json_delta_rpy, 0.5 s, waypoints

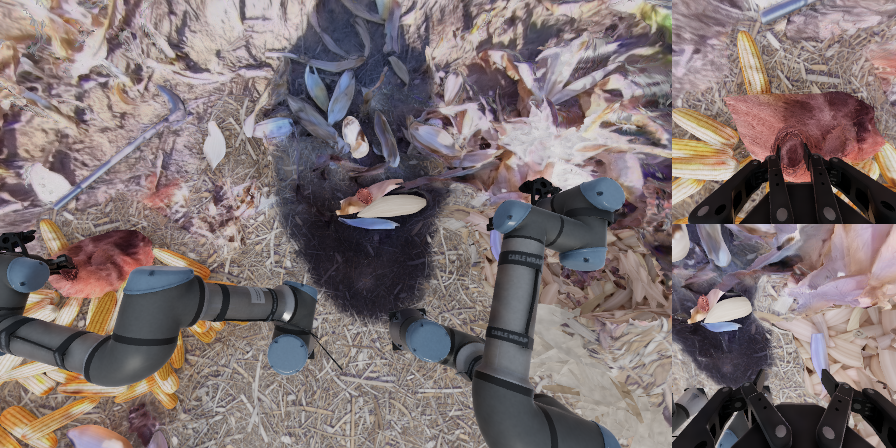R 311 -458 253, -8 16 -98, -17 -98 -14, 87. L 309 906 126, 0 0 -100, 35 -94 0, 36. Camera 214 93 1144, 17 -6 -98, -8 -100 4

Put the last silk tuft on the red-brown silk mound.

{"right": {"position": {"x": 0.1, "y": 0.0, "z": 0.0}, "grip": 1.00}, "left": {"position": {"x": 0.4, "y": -0.1, "z": 3.7}, "rotation": {"roll": -0.1, "pitch": 0.0, "yaw": 0.0}, "grip": 0.67}}
